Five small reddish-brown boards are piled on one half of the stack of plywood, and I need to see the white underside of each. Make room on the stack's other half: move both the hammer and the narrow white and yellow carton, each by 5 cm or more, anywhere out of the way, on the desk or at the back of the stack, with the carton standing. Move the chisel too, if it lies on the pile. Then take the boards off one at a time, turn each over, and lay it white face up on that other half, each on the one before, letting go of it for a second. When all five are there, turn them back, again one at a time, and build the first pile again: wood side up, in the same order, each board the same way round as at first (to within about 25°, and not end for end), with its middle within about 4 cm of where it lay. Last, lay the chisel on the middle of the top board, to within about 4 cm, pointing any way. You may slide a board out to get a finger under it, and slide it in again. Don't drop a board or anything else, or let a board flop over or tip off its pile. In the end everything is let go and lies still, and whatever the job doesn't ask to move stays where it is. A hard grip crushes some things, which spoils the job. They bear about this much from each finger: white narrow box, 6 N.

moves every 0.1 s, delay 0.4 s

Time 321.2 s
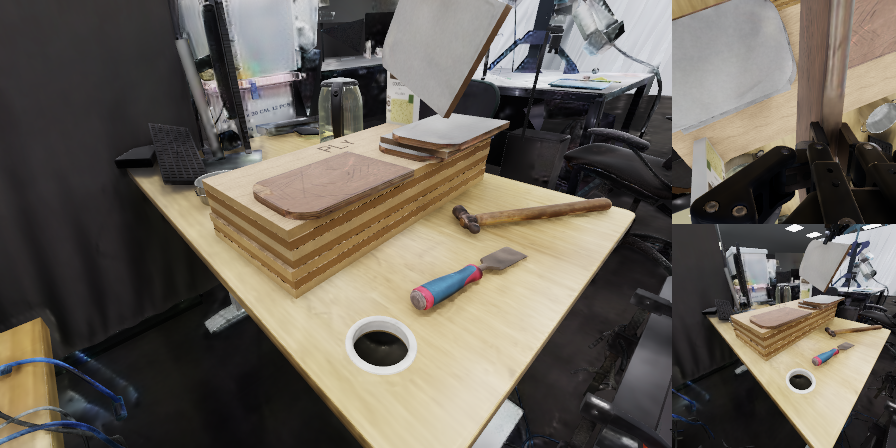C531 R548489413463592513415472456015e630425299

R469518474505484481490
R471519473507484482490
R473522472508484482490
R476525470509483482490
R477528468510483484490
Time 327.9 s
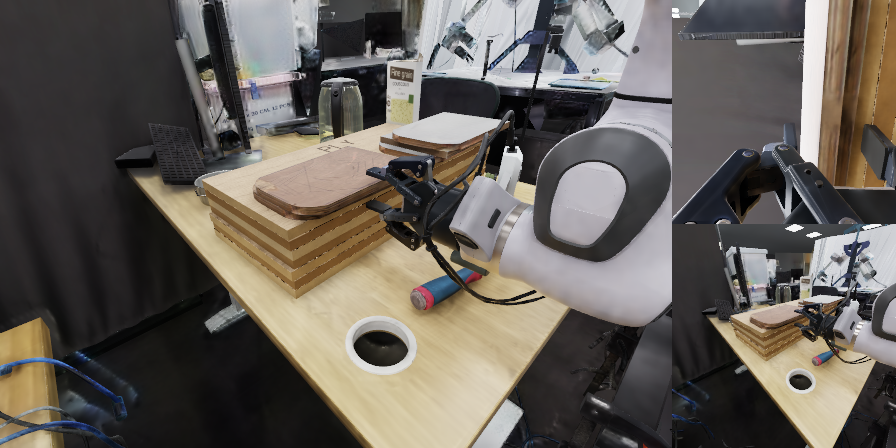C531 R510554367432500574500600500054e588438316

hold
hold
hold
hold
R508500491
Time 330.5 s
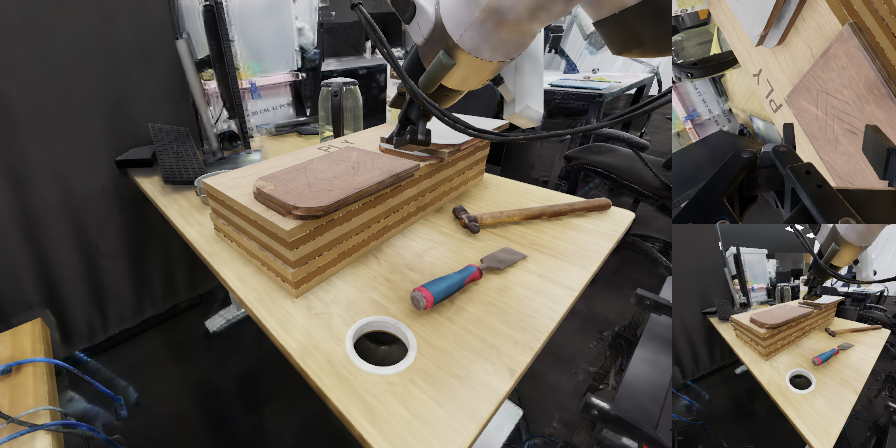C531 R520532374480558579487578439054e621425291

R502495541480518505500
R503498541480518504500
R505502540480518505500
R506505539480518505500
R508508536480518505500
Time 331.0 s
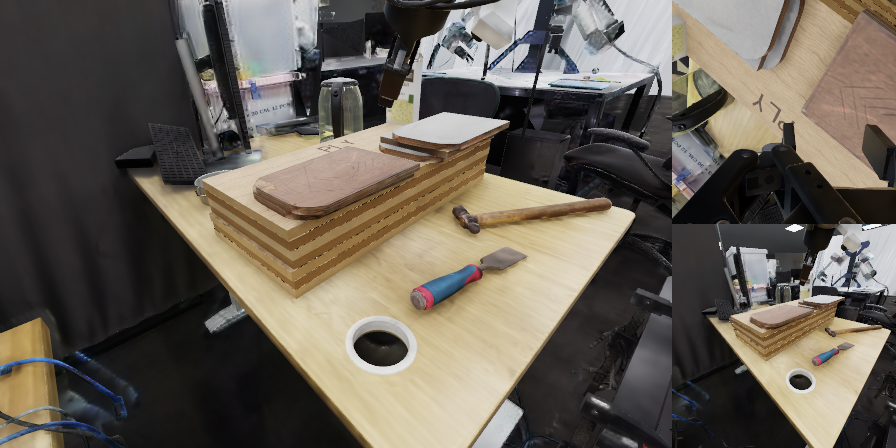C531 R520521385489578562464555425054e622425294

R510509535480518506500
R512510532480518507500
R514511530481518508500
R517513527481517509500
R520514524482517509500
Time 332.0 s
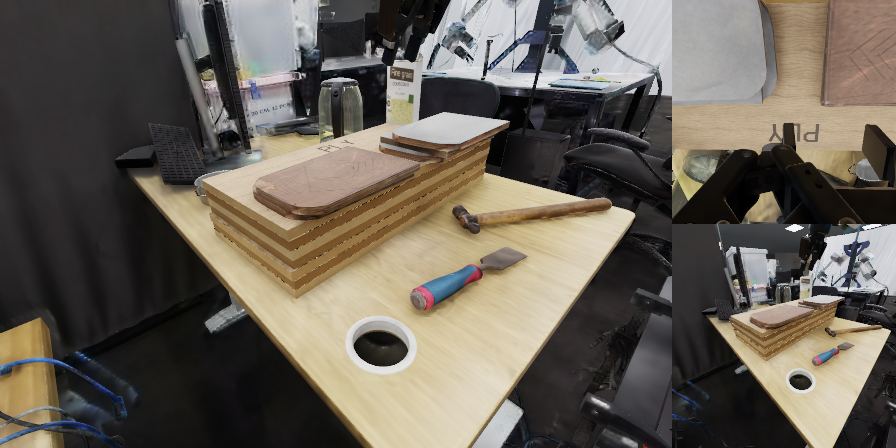C531 R525514402478593529424503435054e620425300

R534524504487516516500
R537525500489516516500
R538524496490516516500
R538525494491516517500
R537525492491515518500
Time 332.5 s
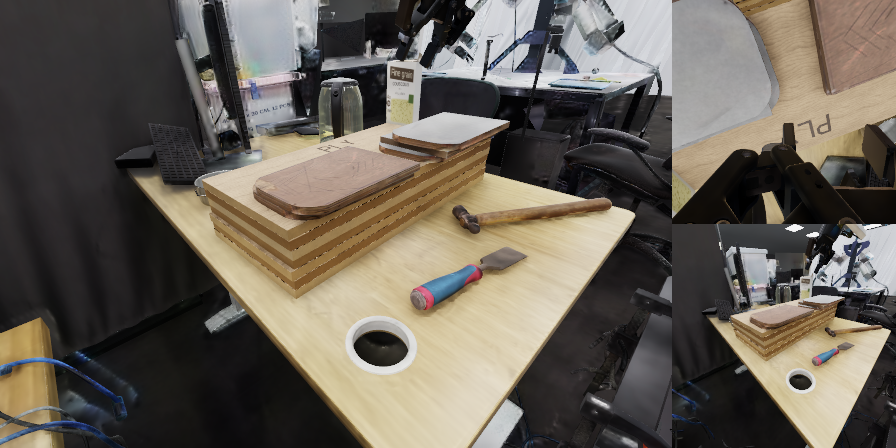C531 R533515408461590519414472457054e623425302

R535526491493515519500
R533526490494515519500
R531527490495514520500
R530527489496514520500
R529526491497514521500
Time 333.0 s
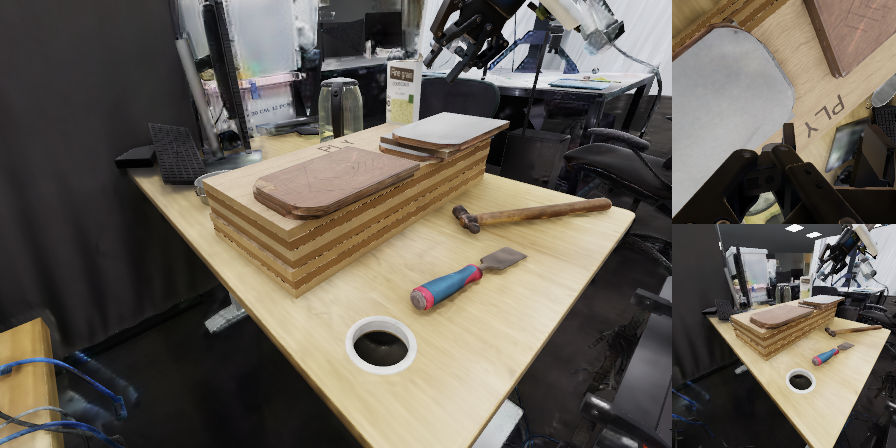C531 R546520410443579522418446480054e629425299

R529525493499514521500
R527524495500513521500
R525522497502513522500
R524521500503513522500
R525522503505513522500
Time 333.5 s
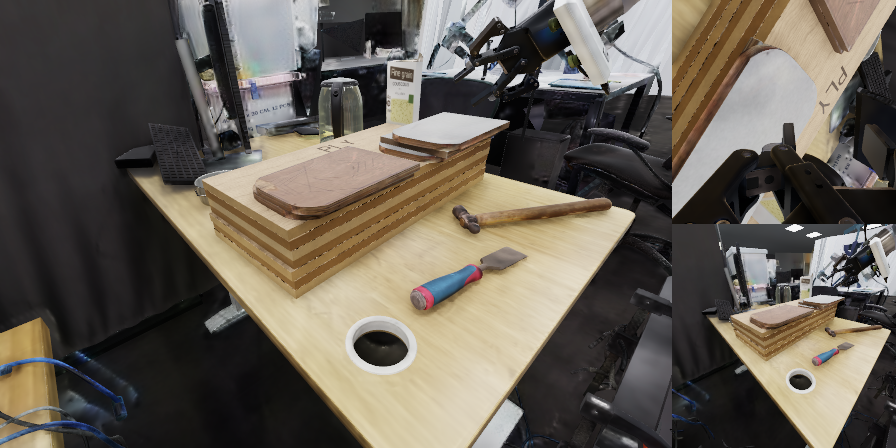C531 R558529409429562534434425499054e636426297

R526525508506514522500
R528529512507515521500
R529534516507515520500
R528538518507515519500
R526539520506513517500
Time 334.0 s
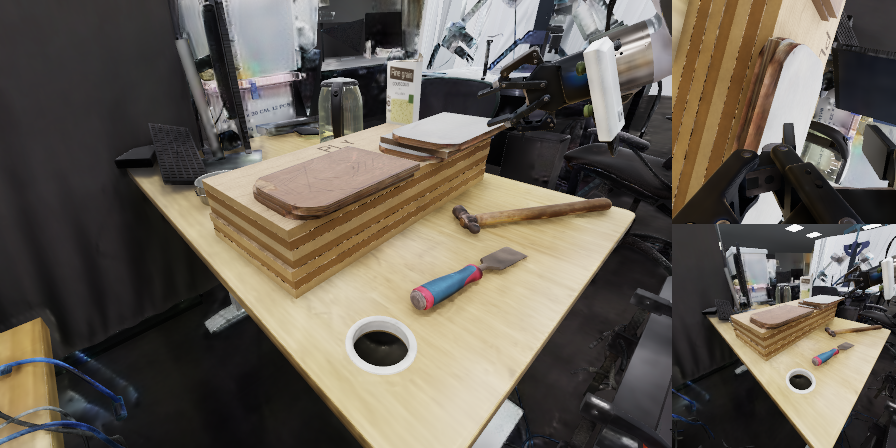C531 R567536406422538550460409507054e638426300

R523541521505512515500
R515537522504508510500
R507531521503505507500
R498522521501502504500
R493513522500500503500
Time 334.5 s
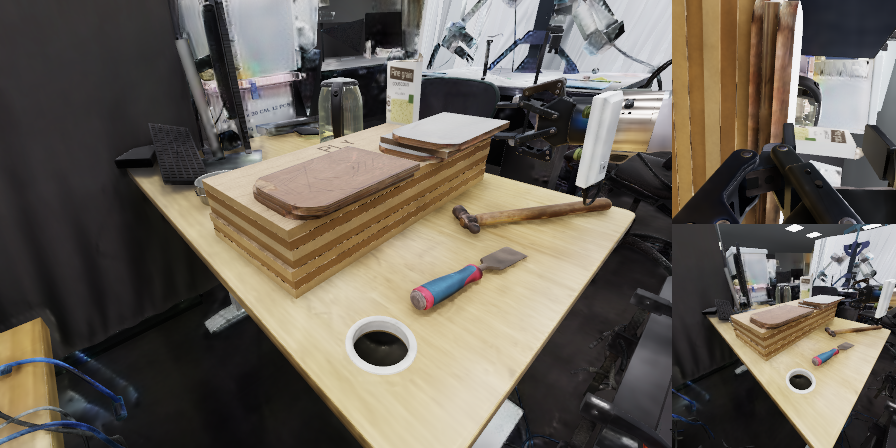C531 R575542410428508568491400503054e626428313

R493506522
R496502518
R498503515
R498506514
R497507514
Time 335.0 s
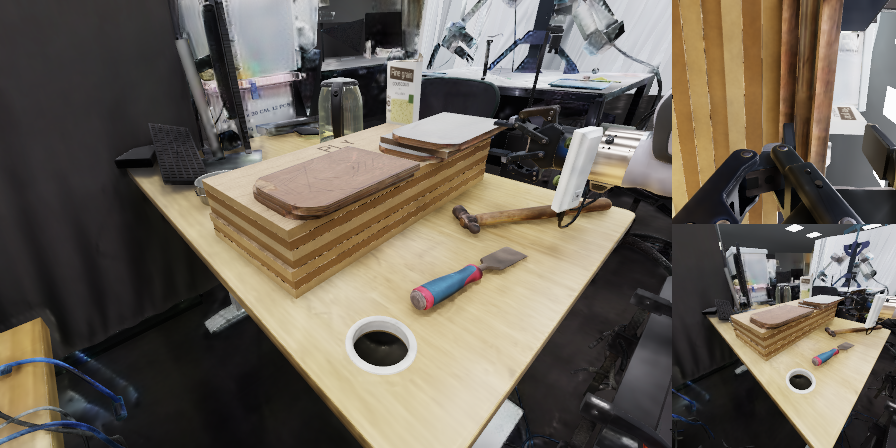C531 R576550414432501574498400500054e610435329

R495508515
R495509515
R497510513
R499511511
R501511509
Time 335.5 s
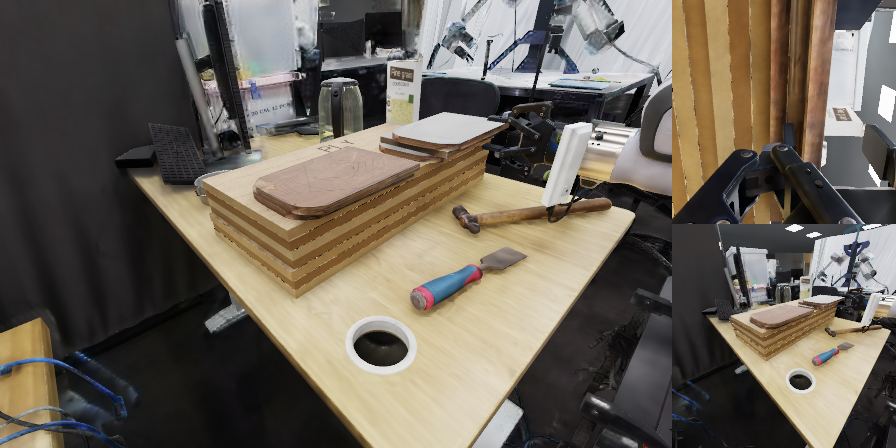C531 R574548417433499574500400498054e609435330

R501511509
R501510509
R501510509
R501510508
R501508506
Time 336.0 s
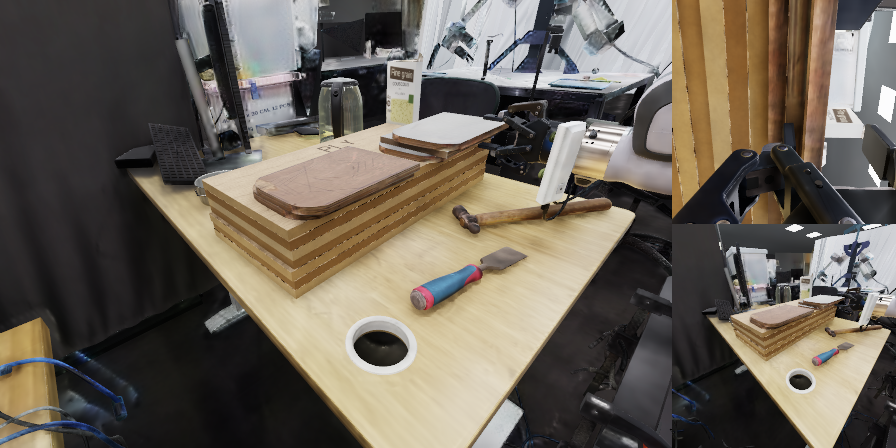C531 R573548419433499574500400498054e608436330

R501505503
hold
R500497498
R500495498
R500495498
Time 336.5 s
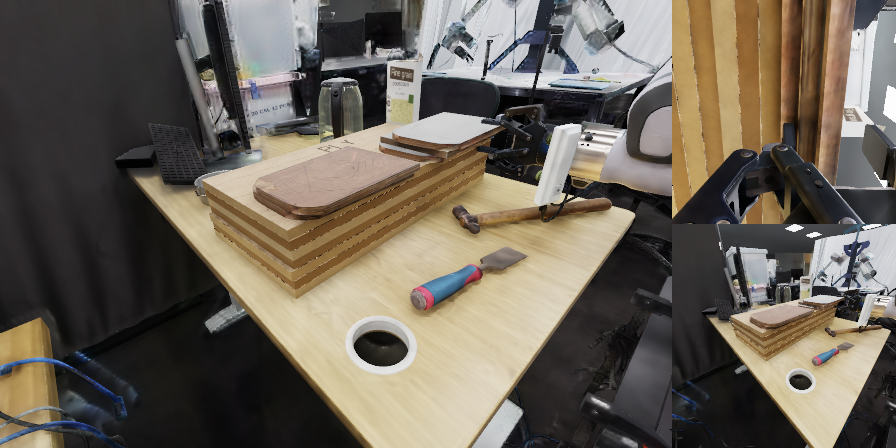C531 R573551421432501573499400501054e606437332

R501496498
R501496497
R500497497
R500497497
R500497497
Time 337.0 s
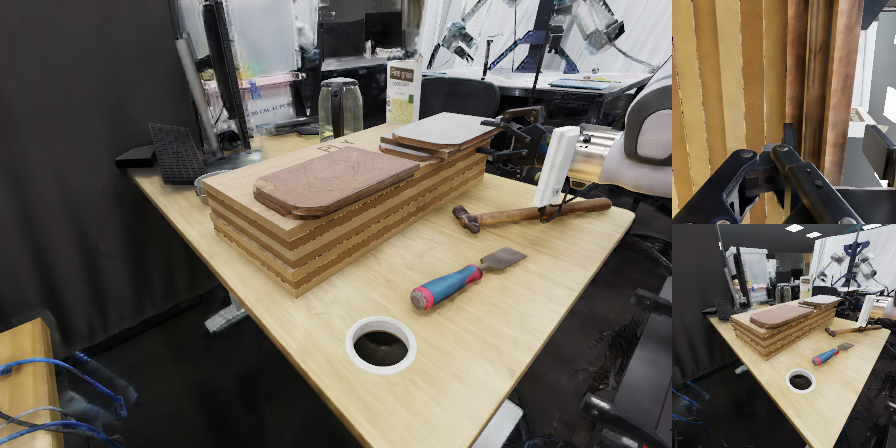C531 R573552421432501573500400500054e605438333

R500497497
R500497497
R500497497500500500460
R501497497500500500460
R501498498500500500460
R501499499500500500463
R500501500500500499480
R500501500500500499486
R500501500500500499486
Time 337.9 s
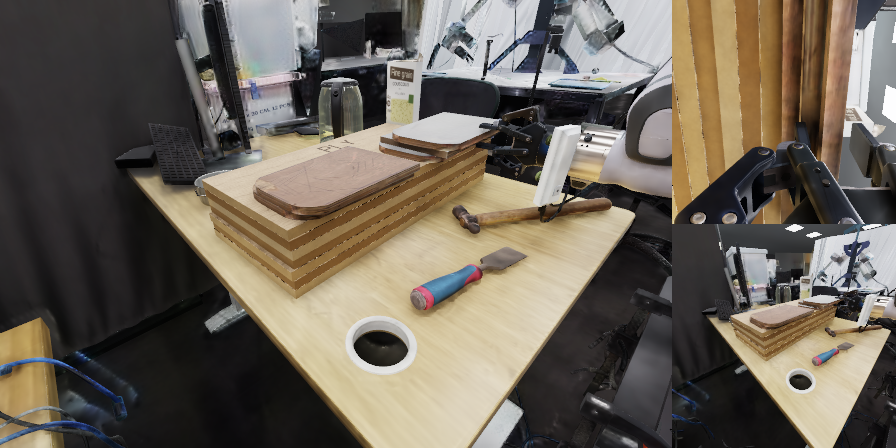C531 R573551421432500573500400500029e605438333

R500501500500500499486
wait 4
R500491500
R500480500
R499469499500498499490
R498458499500497499490
R495449495500494496490
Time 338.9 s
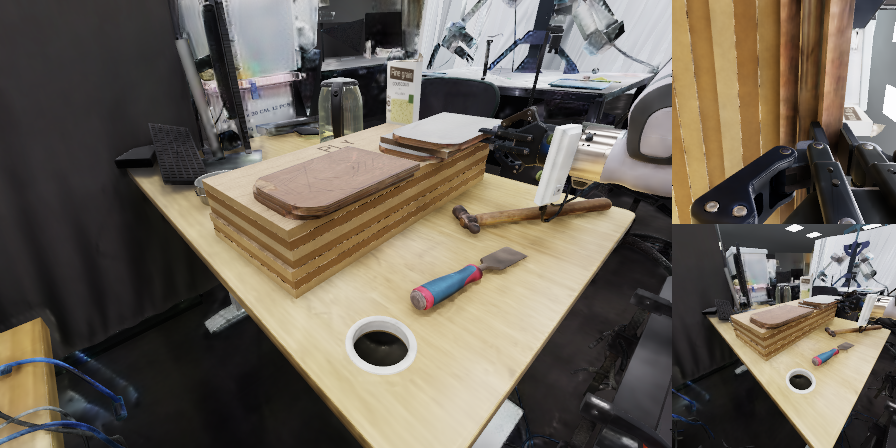C531 R573551421432500573500400501015e607437331

R491442493500491494490
R485439490498487491490
R480437490497485490490
R476437493496483489490
R472439496495483489490
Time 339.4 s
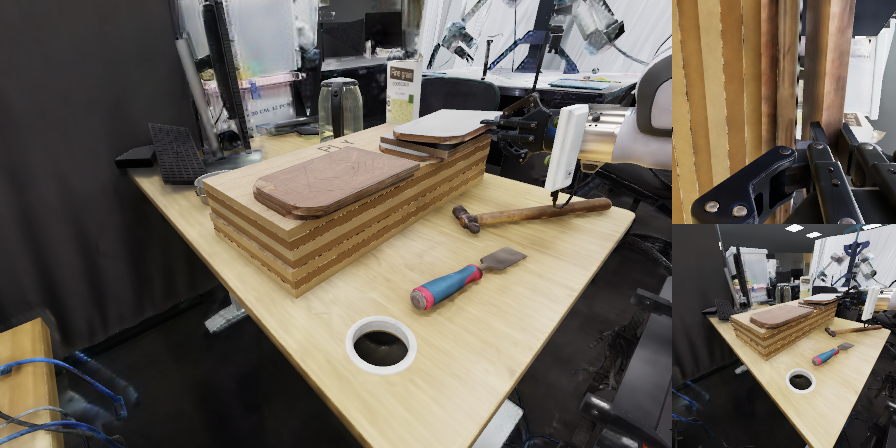C531 R573545420430509570492400505015e617431322

R468444499494482487490
R464449501493482486490
R461454502493482485490
R459457503493483485490
R458461502493483485490
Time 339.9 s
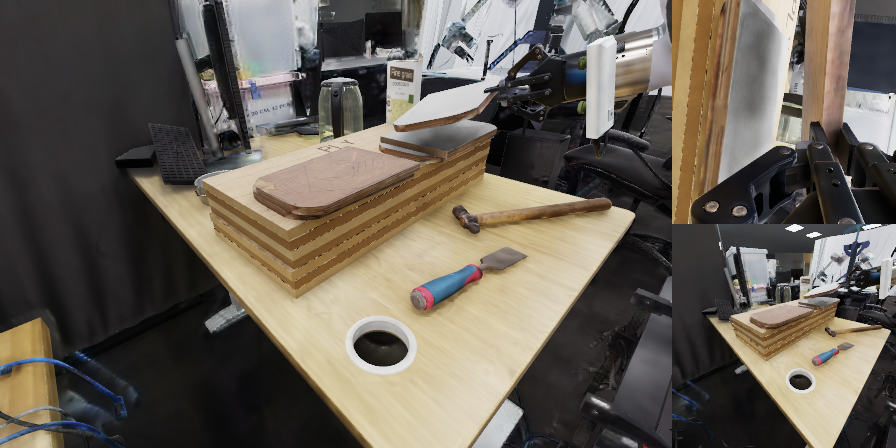C531 R570529414421529554470405507015e637426301

R458464501493484484490
R459467500494484484490
R459469499494484483490
R460472497494483483490
R461477497494483482490
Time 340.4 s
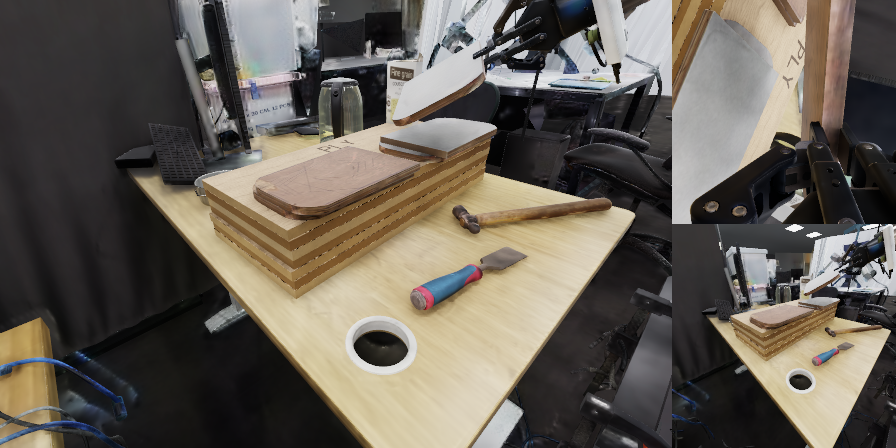C531 R562514413421552533445416501015e641426293

R462482498494483480490
R462488500495483479490
R461492500496484478490
R462494499497484477490
R463496497498485477490
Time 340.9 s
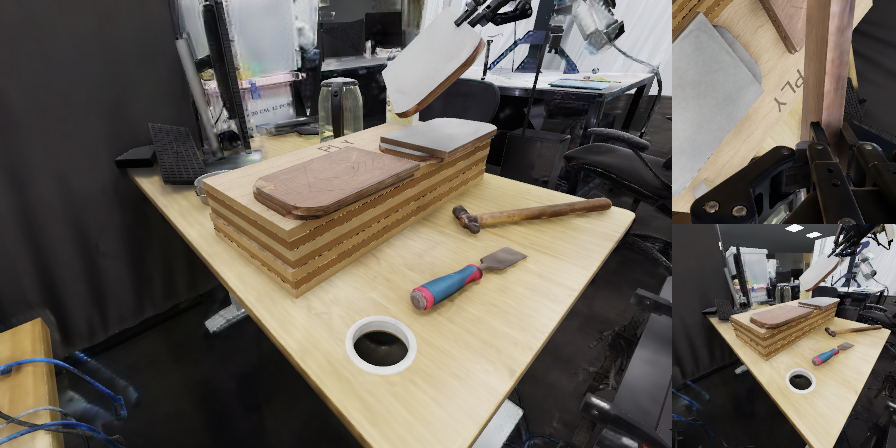C531 R552501411430569518428432485015e639426293

R463497495499485477490
R464498493500485478490
R465499491501485478490
R466502489503486478490
R467503487504486479490
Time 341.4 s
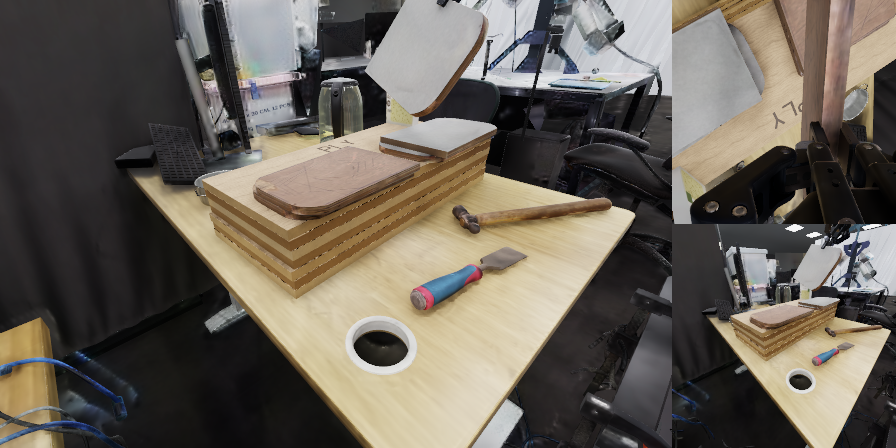C531 R544494408448585509419455464015e632425297

R468506485505486479490
R469507483506486479490
R471509483508486480490
R472510482509486481490
R474512481510486482490
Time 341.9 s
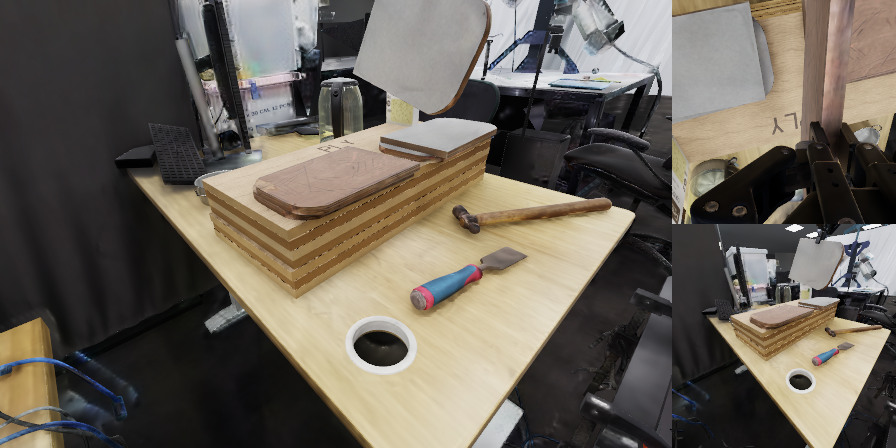C531 R537490404469595511421481442015e626425299

R476514479510486482490
R478516478512486483490
R480519476513486484490
R482521474514486486490
R484522472515486488490
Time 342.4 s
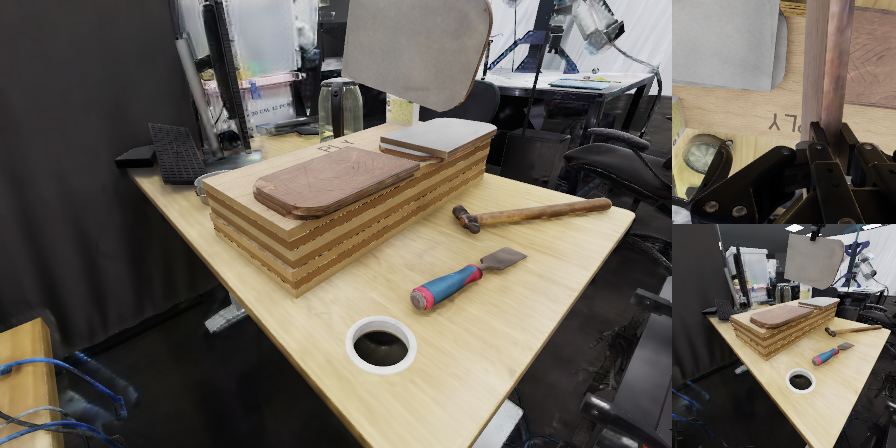C531 R530489399486596523435509425015e624425298

R488523471516486489490
R490524470517486490490
R492525470517486491490
R493526470518486492490
R494527471518486494490
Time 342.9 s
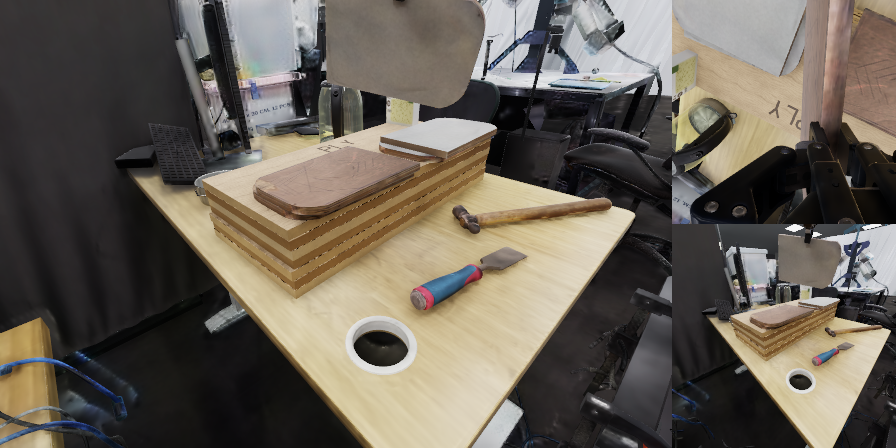C531 R523491392496591542457536417015e624425295

R495528471518486495490
R496529472518486497490
R497529473519486498490
R497529475519486499490
R498529476520486500490
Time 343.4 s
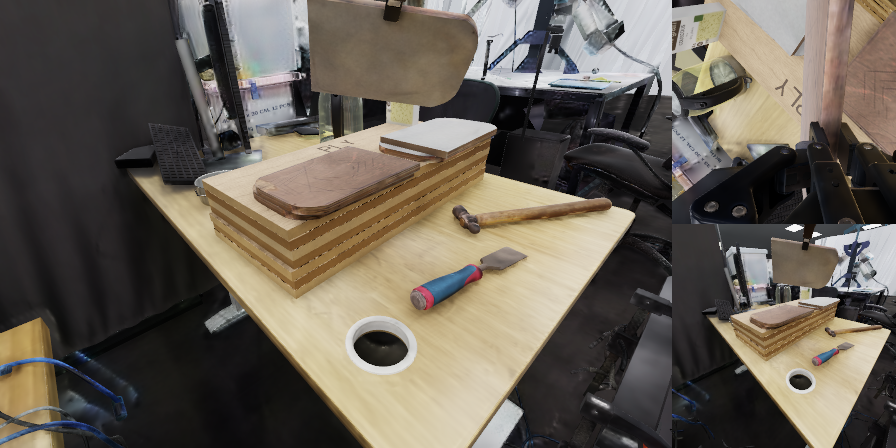C531 R519497383493578563481561423015e628425289

R499529479520486501490
R499529481519486503490
R498529482519486504490
R497528484519486506490
R494527485519486507490
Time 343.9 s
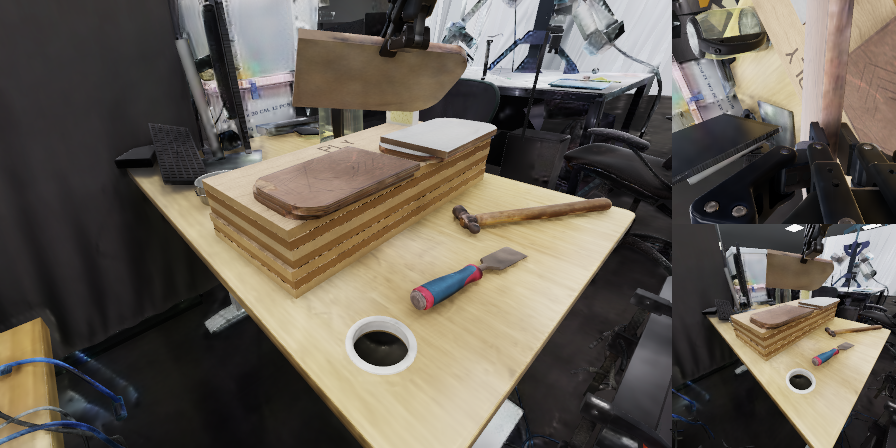C531 R517508373478559578500580440015e632426284

R492527486519486508490
R488529488519486510490
R484531488519485511490
R480534488518484512490
R477537487517483512490
